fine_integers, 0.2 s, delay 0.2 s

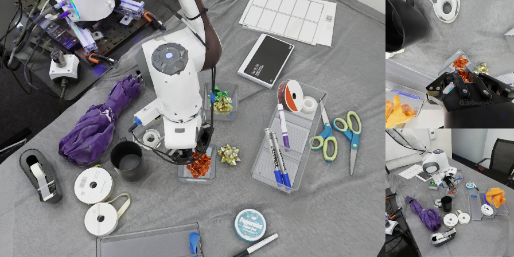R 623 -191 68, 21 -4 -98, 15 99 -1, 26. Camera 832 -431 847, -31 34 -89, 75 66 0
62290,-19071,6777,2159,29171,-396,2581

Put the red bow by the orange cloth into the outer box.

62574,-18935,6906,1993,28930,-301,7222
